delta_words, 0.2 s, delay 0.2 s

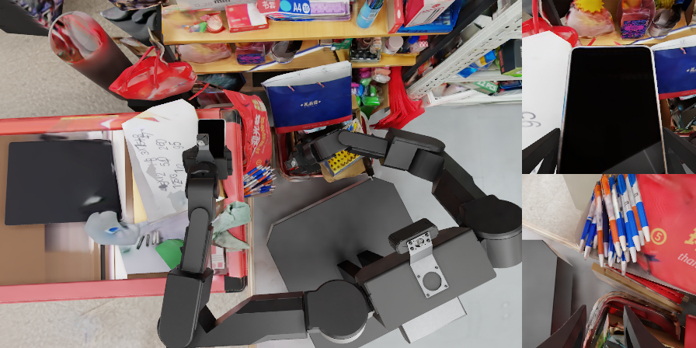R 106 1322 135, -55 79 -26, -42 1 91, 29. L -135 1044 152, 1 73 68, 100 -2 0, 78. Camera 1654, 0 100 8, 100 0 0

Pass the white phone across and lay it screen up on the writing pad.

R left 27 down 3 near 18 ccw 1 open 1 L left 96 down 26 near 29 tipaway 1 ccw 16 tipright 1 close 41
